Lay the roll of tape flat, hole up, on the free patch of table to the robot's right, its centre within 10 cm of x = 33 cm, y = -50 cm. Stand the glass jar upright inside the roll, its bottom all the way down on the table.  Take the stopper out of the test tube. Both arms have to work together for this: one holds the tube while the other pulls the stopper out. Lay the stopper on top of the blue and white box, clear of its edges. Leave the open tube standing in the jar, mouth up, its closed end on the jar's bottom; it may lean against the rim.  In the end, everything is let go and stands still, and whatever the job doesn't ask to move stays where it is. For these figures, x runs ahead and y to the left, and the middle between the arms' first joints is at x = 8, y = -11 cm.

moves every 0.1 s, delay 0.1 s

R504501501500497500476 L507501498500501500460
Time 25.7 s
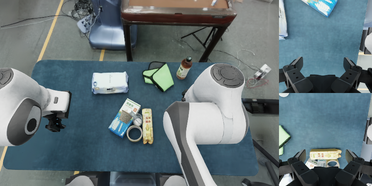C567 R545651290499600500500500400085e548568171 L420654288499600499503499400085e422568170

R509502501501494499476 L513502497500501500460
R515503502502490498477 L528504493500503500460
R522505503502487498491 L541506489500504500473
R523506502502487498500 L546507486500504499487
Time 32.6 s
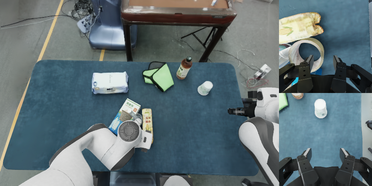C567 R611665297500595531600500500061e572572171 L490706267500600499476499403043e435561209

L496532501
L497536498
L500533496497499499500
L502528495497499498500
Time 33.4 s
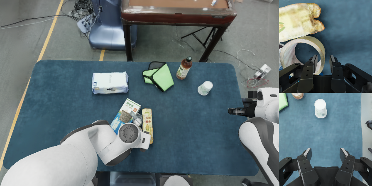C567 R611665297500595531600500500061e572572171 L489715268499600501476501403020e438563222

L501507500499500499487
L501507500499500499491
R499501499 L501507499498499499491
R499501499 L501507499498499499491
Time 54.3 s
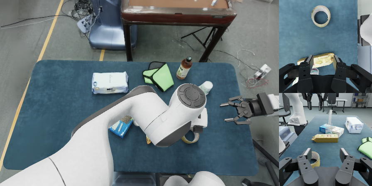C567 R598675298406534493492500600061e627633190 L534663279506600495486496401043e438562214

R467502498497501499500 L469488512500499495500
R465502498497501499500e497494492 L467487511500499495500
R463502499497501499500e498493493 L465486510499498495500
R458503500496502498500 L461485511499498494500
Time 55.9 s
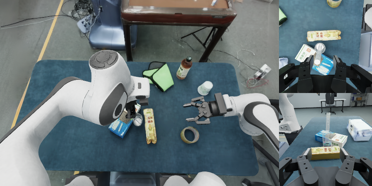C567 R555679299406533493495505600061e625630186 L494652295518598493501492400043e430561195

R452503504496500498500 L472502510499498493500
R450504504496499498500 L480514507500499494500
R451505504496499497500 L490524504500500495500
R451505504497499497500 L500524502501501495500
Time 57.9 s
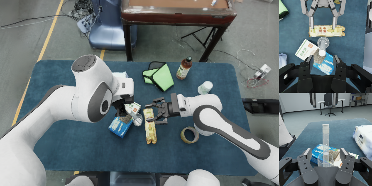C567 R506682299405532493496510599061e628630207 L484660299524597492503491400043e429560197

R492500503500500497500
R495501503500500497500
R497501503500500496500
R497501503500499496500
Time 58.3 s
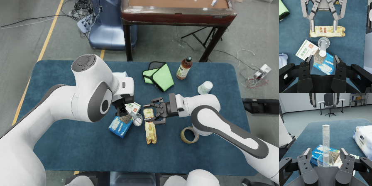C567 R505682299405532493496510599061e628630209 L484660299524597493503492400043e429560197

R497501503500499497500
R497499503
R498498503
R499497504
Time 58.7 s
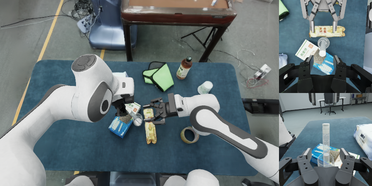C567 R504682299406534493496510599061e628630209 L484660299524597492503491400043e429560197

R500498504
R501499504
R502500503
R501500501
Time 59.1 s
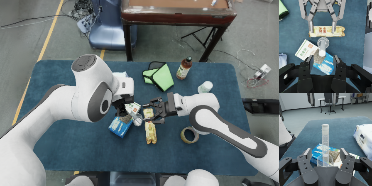C567 R504682299406535493496510599061e628630210 L484660299524597492503491400043e429560197

hold
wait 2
R495501498 L501504500
R490503497 L502509500
R480506496 L503517500
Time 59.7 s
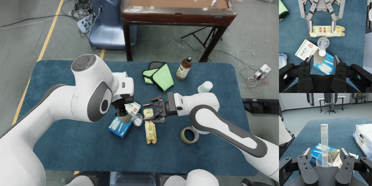C567 R504682300406535493496510599061e628630211 L484660299524597492503491400043e429560197

R474509496501500501500 L504523500500499499500
R476508496 L504522501
R477507495 L504522501
R481506495 L504519502
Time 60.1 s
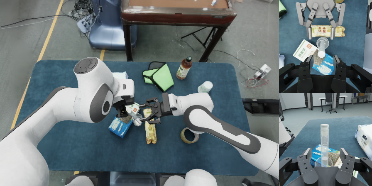C567 R498684300407535491494509599061e628630216 L485664298525596491504490401043e429560199

R484505496 L504517502
R486504496 L504515502
R489503496 L504513502
R489502496500501501500 L504512501
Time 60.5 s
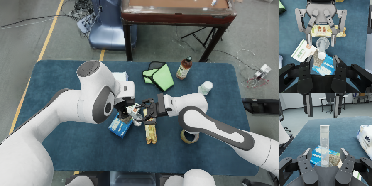C567 R493686299407535491494509599061e627631221 L485668298525596491505489401043e429560201

R490502496 L504512501
R489503496 L504513501502500500500
R490503496 L504513501
R492502497 L503511502
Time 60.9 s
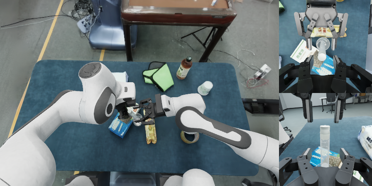C567 R491687299407535491493509599061e627631224 L486670298525596491505489401043e430560202

R495501497 L503508502
R497500497 L502506502
R499500498 L502505502
R499500498 L502504502
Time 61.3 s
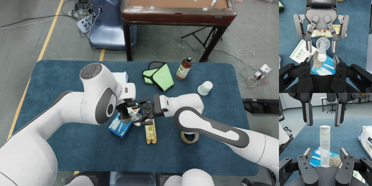C567 R490687299407535490493509599061e626631225 L486671298525596490505489401043e430560203

R499500498 L502504502
R499500497 L502504501
R499499497 L501504500
R500498498 L499503500
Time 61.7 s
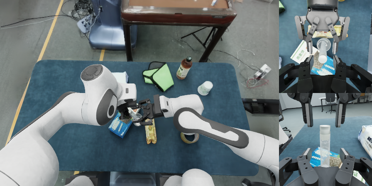C567 R489687298407535491494509599061e626631225 L487672298525596492505490401043e430560203

R501498499 L498501501
R502498500 L498500501
R502498500 L498499501
R501498500 L498499501
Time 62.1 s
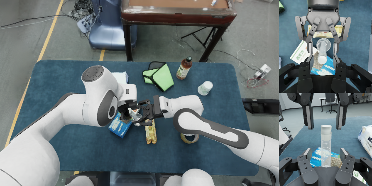C567 R489687298407535492495509599061e626631225 L487672298525596492505491401043e430560203

L499499501
hold
hold
hold
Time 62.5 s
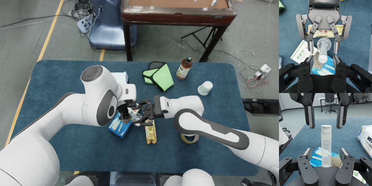C567 R489687298407535492495509599061e627631224 L486672298525596492505491401043e430560203

hold
R499499501501499501460
R500500501501499501460
R500500501500500500460
R500501501500500500460
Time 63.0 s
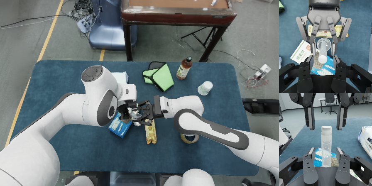C567 R489687298406534492495509599045e627632224 L486672298525596492505491401043e430560203

R501501501500500500469
R501501501500500500480
R501501501500500500480
R501501501500500500480
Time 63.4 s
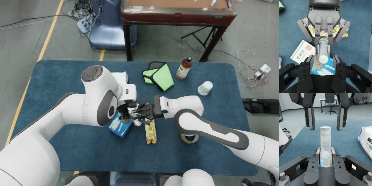C567 R489687298406534492495509599020e627632224 L486672298525596492505491401043e430560203

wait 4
L500499500500500500460
L500500500500500500460
L499500500500500500460
L499500499500500500473
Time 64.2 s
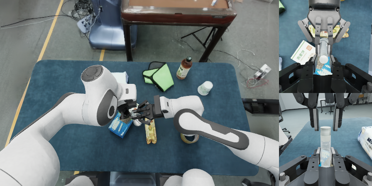C567 R489687298406534492495509599020e627632224 L487672299525596492505491401023e430560203

L499500499500500500481
L499500499500500500481
L499500499500500500481
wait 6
L498496499
L497492500
L495486500
L494481501
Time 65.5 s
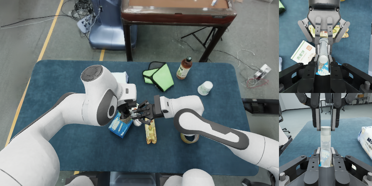C567 R489687298406534492495509599020e627632224 L486672299526596492505491401019e430560203

L494481501
L494481501
L495482500
L495484501
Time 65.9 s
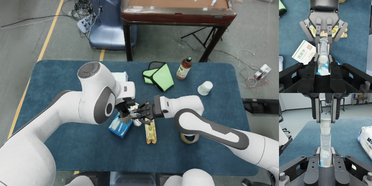C567 R489687298406534492495509599020e627632224 L486669299526596492505490401019e430560202

L495486501
L495487502
L494487503
L494487503
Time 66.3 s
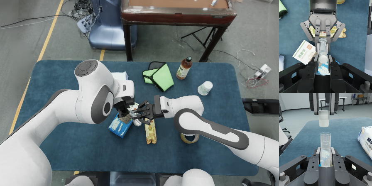C567 R489687298406534492495509599020e627632224 L485665298526596492505490401019e430560199

L495490503
L495492503
L496495502
L496496502
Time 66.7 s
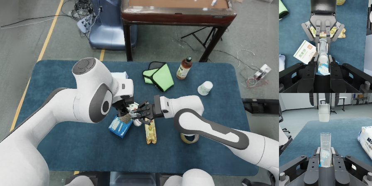C567 R489687298406534492495509599020e627632224 L485663299527596492505490401019e429560198

L496496502
L496496502
L496496502
L496497501
L498499500
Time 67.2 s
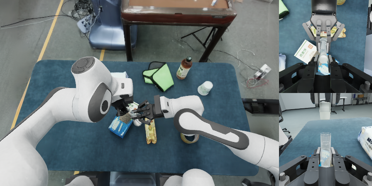C567 R489687298406534492495509599020e627632224 L484662299526596492505491401019e429560198

hold
hold
L502501499
L502501499
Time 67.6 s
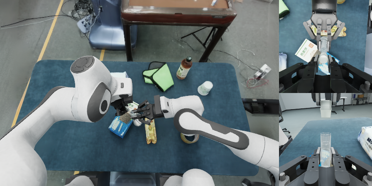C567 R489687298406534492495509599020e627632224 L483662299526596493505491400019e429560198

L502501499
hold
hold
hold
hold
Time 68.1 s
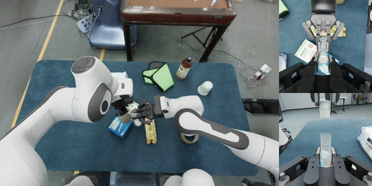C567 R489687298406534492495509599020e627632224 L484662299525596492504491400019e429560198

hold
R500501499500500500540
R500501499500500500540
R500501499500500499540
R500499499500500499540
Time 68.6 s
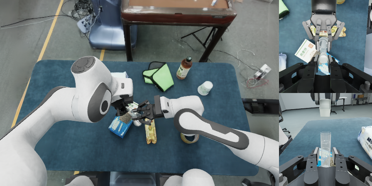C567 R489687298406534492495509599029e627633224 L484662299525596492505491401019e429560198

R498495499500499499540
R497494499500499499532
R497494499500499499520
R498495499500500499508
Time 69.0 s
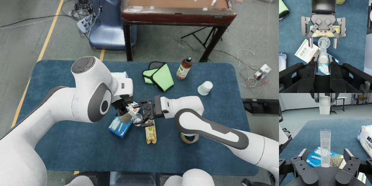C567 R490688298406534492495509599077e627633224 L484662299525596492505491401019e429560198

R498497499
R499500498
R499501498
R499501498
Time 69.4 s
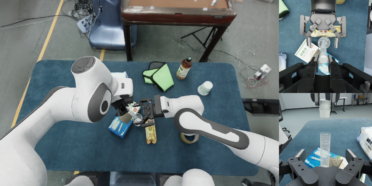C567 R490687299406534492494507600085e627632224 L484662299525596492505491401019e429560198

hold
hold
hold
R503504500502499500500 L495501501500500502490
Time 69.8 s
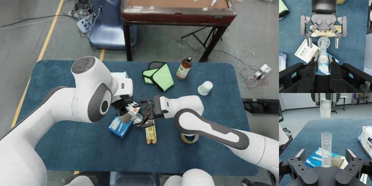C567 R489687298406534492494509599085e627632224 L484662299525596492505491401019e429560198

R506507499504499501500 L490502502501499504490
R511514498506498501500 L476503502502499509490
R516522497509497502500 L464505503503498513490
R516527497509497502500 L458504503504498515490
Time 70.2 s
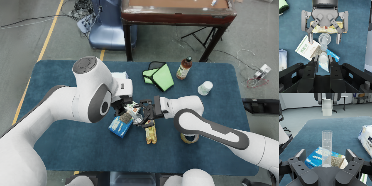C567 R490689297407535492494508600085e627632224 L480663299519598493505492400019e429560198

R515527498508498502500 L458503502504498514490
R511524500506498503500 L463501501504498512490
R507515501505498503500 L474498499504498508490
R504514502504498503500 L481497497504499506490
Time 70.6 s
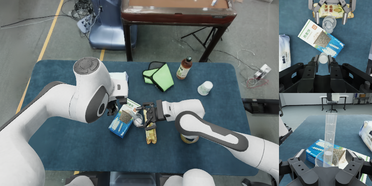C567 R494696296407536492493504600085e627633222 L470665301506600496507495400019e429560197

R502514502504498503500 L486496497503499505490
R501515502504498503500 L487497497503499505490
R499516503504498503500e500514505 L488497498503499504490
R498513503504498503500e500514507 L489497498502499504490
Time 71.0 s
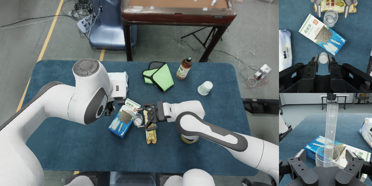C567 R495699296407536492493503600085e627634222 L467665301503600497507497400019e429560196

R497513504504498503500 L490497498502499503490
R497513505503499503500 L492496498502499503490
R497513505503499503500 L493496497502499502490
R497512505503499504500 L493496497
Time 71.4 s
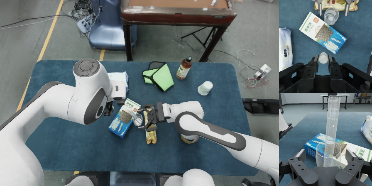C567 R495702295407537491492503600085e627634223 L466666302501600498507497400019e430560196

R497509505503500504500 L493496497
R496506505503500504500e500513505 L494496497
R496504505503500504500e500512504 L496497497
R495503505503500504500 L499498498
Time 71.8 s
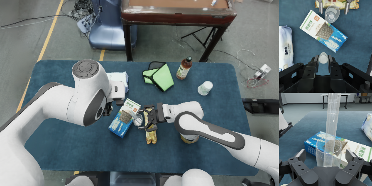C567 R495704295407537491492503600085e627634223 L464665301500600499508499400019e431561194

R496503505503500504500
R496502505502500504500 L502501500
R496500505501500504500 L502502501
R496498504501500503500 L502502501
